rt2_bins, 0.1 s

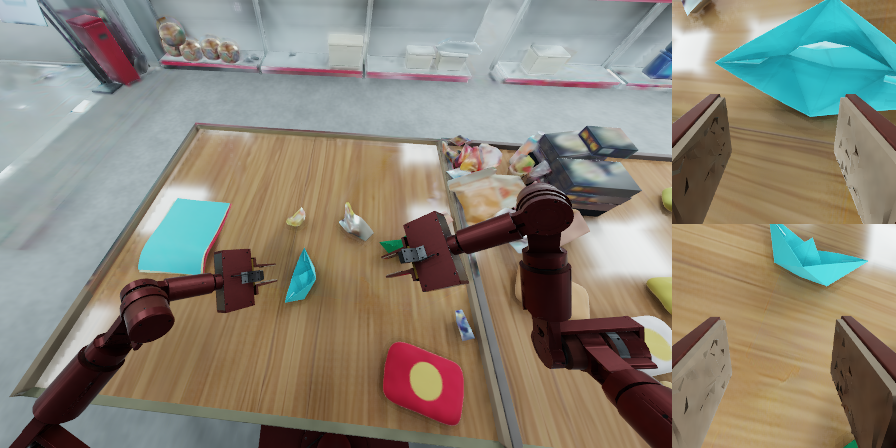R 465 -134 252, 3 65 -76, 98 14 15, 36. L 498 174 122, 38 -64 -67, -91 -12 -40, 37. Base. Head 0 58. Camera 272 1 744, 53 -2 -85, -2 -100 1

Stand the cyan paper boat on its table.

0 128 128 128 128 128 128 131 108 129 123 131 130 119 133 128 128 128 128 128
